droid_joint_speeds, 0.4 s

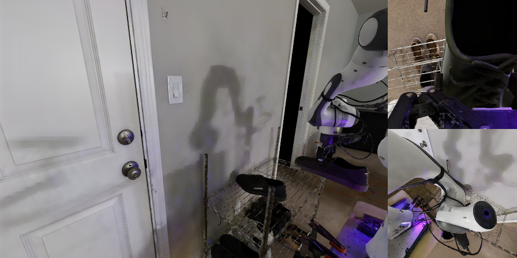R joints -37 12 -16 -138 7 147 -49, 292 -389 111, -2 2 -100, 14 99 2, 81. Camera 70 629 533, 79 -55 -27, -58 -82 -3

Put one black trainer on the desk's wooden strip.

[-0.07, -0.22, -0.09, -0.31, -0.12, 0.10, -0.10, 0.52]
